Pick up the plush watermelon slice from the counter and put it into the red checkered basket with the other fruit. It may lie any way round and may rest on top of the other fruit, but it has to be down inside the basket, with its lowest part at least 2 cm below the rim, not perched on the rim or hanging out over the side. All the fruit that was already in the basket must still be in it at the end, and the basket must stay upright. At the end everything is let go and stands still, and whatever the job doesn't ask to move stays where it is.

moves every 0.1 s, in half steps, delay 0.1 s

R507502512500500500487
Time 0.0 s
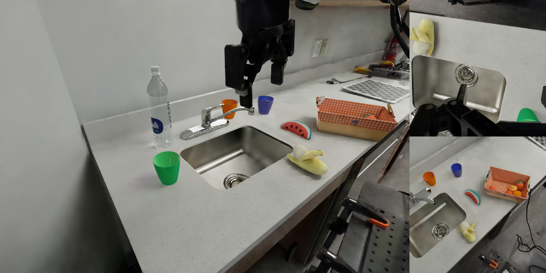C531 R524531331518597515428523435088e620439274

R517504523500500502487
R535510552498500502489
R552516577498500504500
R573520606498500506500
R588524625498500508500
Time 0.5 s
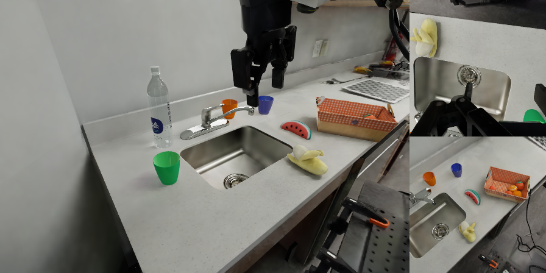C531 R529533339518598512426521436075e621439275

R597526633500500508500
R601526633500498508500
R599528631500498508500
R598530629500498506500
R594532629500498506500
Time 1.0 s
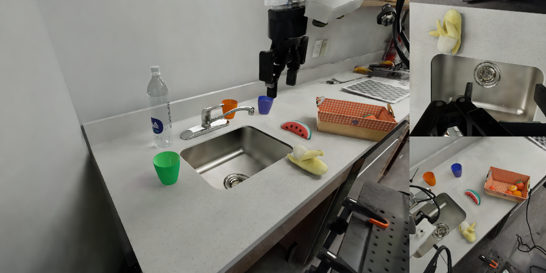C531 R547539364513599508424515437075e622439279

R591538631500498506500
R589542633500498506500
R589544635498498506500
R587546637
R585546641498496504500
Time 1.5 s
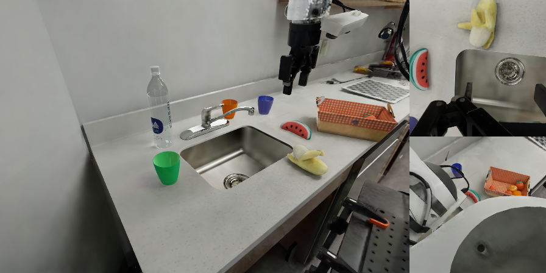C531 R565546386509599506423510437075e619439288

R581550642498498504500
R581552642498498506500
R577560640496498506500
R573564638496500508500
R569576636496500508500
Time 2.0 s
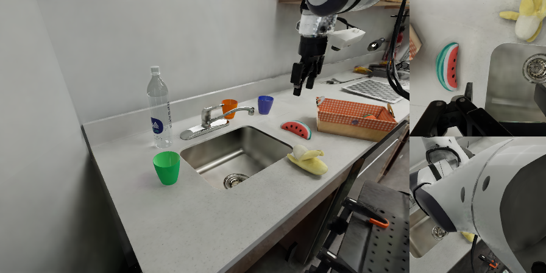C531 R582556409506600504423507437075e614441304

R567584634496500508500
R558592619496500508500
R549594607496500508500
R530588582498498506500
R517580563498498506500
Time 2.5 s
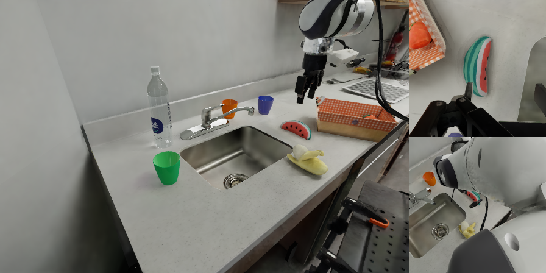C531 R595572427503600500422502438075e610448322

R506560542
R498542530
R495520522
R493506518504500506500
R493496516504500506500
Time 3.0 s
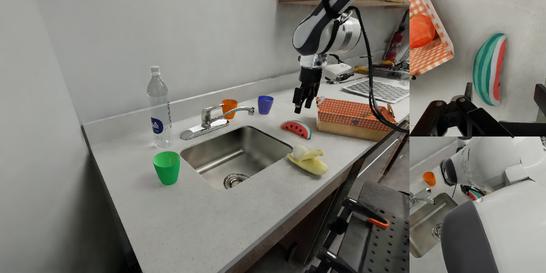C531 R596581431503600499422501438075e607453331

R495494514504500504500
R497494512
R497496510
R498498508
R498498506
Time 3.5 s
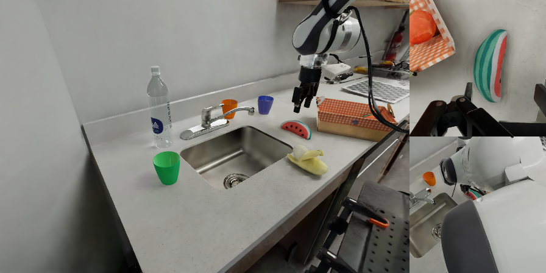C531 R595581432501600500422501438075e607454331

hold
hold
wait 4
R503516512
R507530524500498500500
R509558528
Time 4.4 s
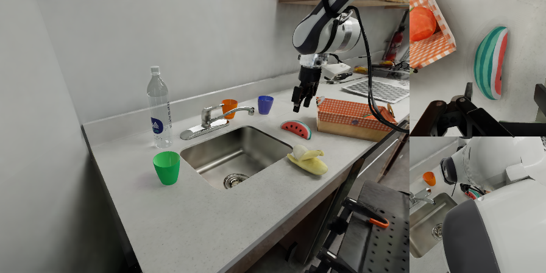C531 R595581433501600500422501438075e607455333

R509578528498496500500
R507572522
R503570516
R499558512
R498548508
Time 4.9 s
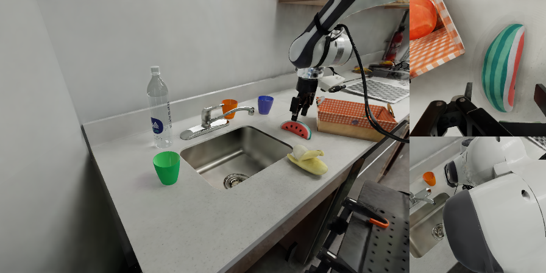C531 R597594436501600499423500437075e606460339

R498540506
R498532506
R500526506
R500522504
R500520504
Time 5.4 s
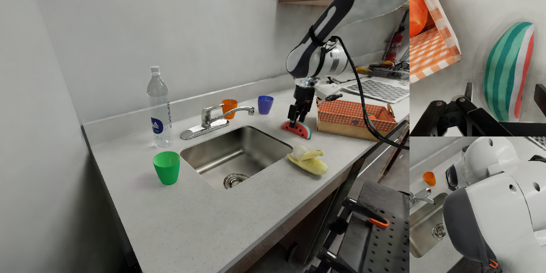C531 R597601437501600499423500436075e606464343

R500520502
R498520502
R498516502
R498510504500500500460
R500504504502500500460
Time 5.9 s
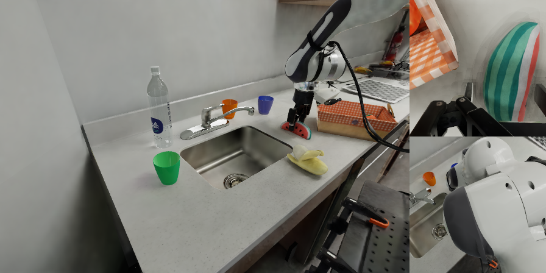C531 R597604437501600499423500436072e605466344

R500500504502500500460
R500500502500500500460
R500500500500500500460
R500500498500498500460
R500502498500498500460
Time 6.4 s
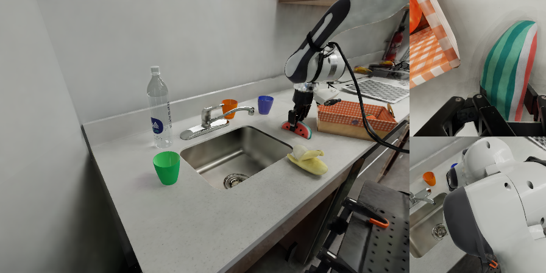C531 R597604437501600500423501436046e605466345

R500502498500500500460
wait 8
R498486498
R498470498
R496438498
R494404498
R496364494498514500490
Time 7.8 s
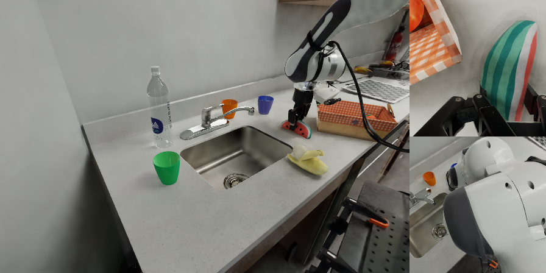C531 R596601439500600501423501436046e606464342

R501334488496526500490
R517320487496538498490
R533318488496546496490
R565334491496550494490
R590354495496550494490
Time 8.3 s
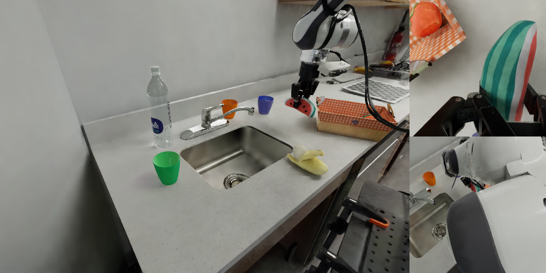C531 R598572440497600502411498454046e610455333

R622388500494552494490
R642416505494552494490
R656452508494552494490
R660476512494552494490
R644498511494548496490
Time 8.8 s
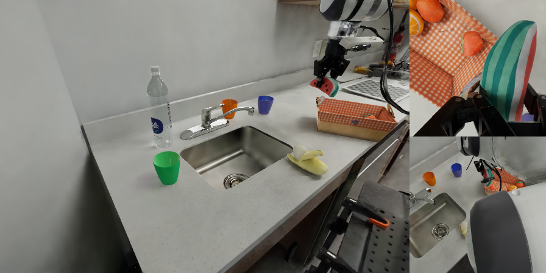C531 R623558442499600502401499484046e615451329

R625514514494546496490
R593528515494538498490
R569536516494532498490
R541532516496524498490
R525526515496520498490
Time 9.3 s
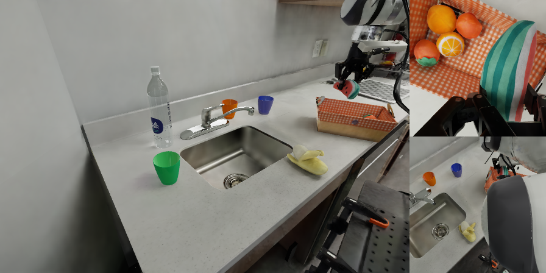C531 R643564443500600500400499507046e619453332

R511512515498514498490
R505500512500508498490
R505492512500506498490
R503488510
R504488508
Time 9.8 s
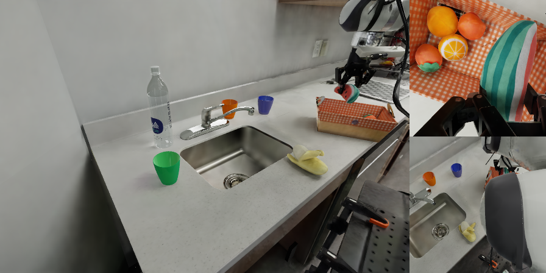C531 R644566444500600500401500510046e619455335

R504490506
R504492504
R502496502
hold
R498500496
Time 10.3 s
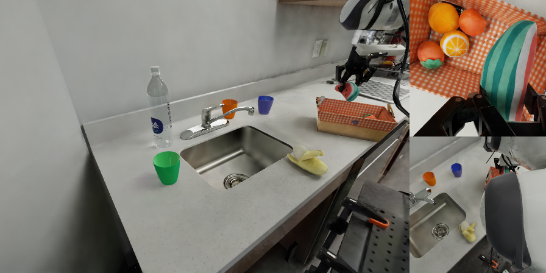C531 R644565445500600501401500513046e619456335

R496500496
R498500496
hold
hold
hold
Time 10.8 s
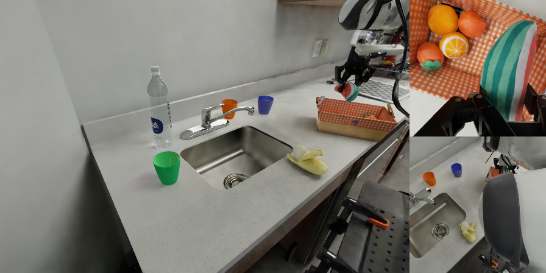C531 R644566445500600499401500513046e619457337

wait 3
R506526498
R512554499
R512582501
R512602503
R508610504
R504586504
R502580504506496502490
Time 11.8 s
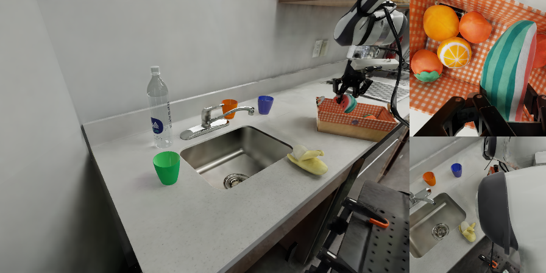C531 R646581444502600497401502514046e618461342

R500572506506496504490
R500568504506496504490
R500564504506498504490
R500556504506498504490
R498538504506496504490
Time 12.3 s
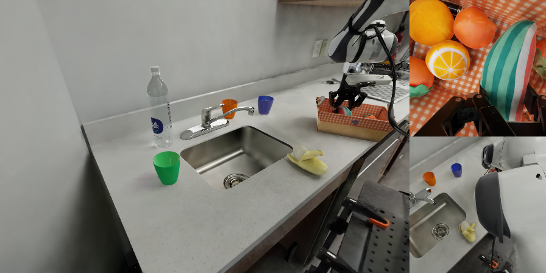C531 R646593444502600497401502514046e618466346

R498530506506496504490
R498524506506496504490
R498524506506496504490
R498526506506496504490
R498528506506496504490
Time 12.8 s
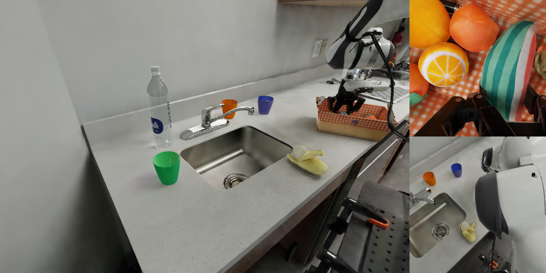C531 R646597444502600497401502514046e618468348

R498528506506498504490
R498526504506498504490
R498520504506498504490
R498516504506496504490
R496510504506496504490
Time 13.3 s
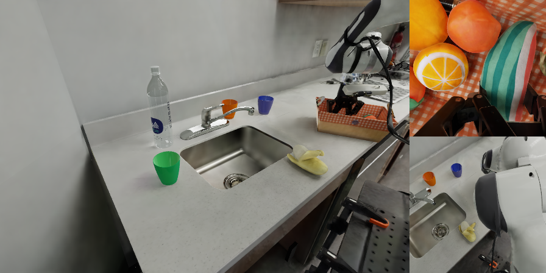C531 R646600444502600497401502514046e618470349

R496508504504496504490
R496508504504496504490
R496508504504496504490
R498506502
R500504500
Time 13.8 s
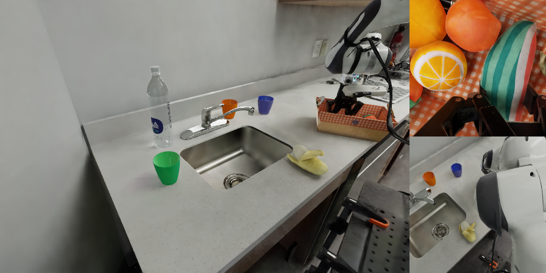C531 R645601445501600499401501512046e619470350

R502504498
R500500500
hold
hold
hold
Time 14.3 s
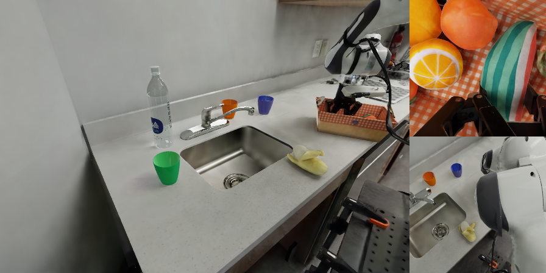C531 R645601445500600499401500512046e617470350

hold
Re472506503
Re442514507
R502500498e415524510
R496500498496498496490
R488498499496498496490
R490498503
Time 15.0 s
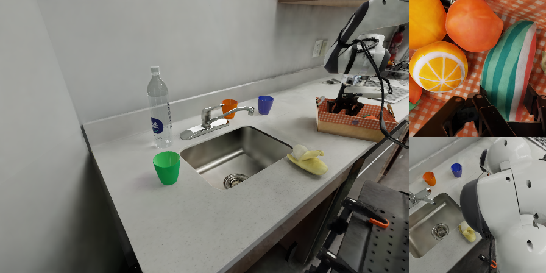C531 R645601445501600499401501512046e611472351

R500496504
R506494504
R506494502
R502496502
hold
